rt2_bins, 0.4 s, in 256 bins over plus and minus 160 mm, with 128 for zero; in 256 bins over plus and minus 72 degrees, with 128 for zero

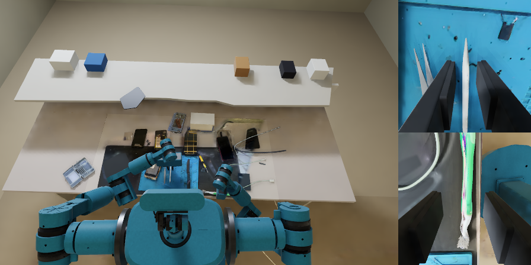R 285 -201 55, 0 0 -100, -99 10 0, 35. L 438 77 17, 0 0 -100, 0 -100 0, 18. Camera -117 -45 1299, 53 -3 -85, -2 -100 3

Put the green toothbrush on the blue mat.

0 125 130 102 128 128 129 163 127 158 167 128 128 128 196
